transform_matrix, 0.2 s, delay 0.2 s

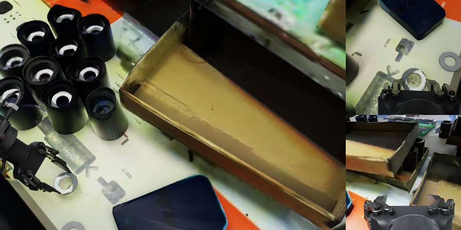R 405 -447 184, 73 31 -61, 37 -93 -3, 89. L 238 150 41, 17 -50 -85, -94 -34 1, 54. Camera 199 -221 816, 39 31 -87, 63 -78 0
right matrix: 0.575 0.373 0.728 0.405 0.204 -0.927 0.315 -0.447 0.793 -0.033 -0.609 0.184; gripper: 0.089
left matrix: 0.291 -0.941 0.175 0.238 -0.797 -0.340 -0.499 0.150 0.529 0.006 -0.849 0.041; gripper: 0.054

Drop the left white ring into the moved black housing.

left matrix: 0.290 -0.941 0.174 0.272 -0.797 -0.339 -0.500 0.163 0.529 0.006 -0.848 0.074; gripper: 0.049
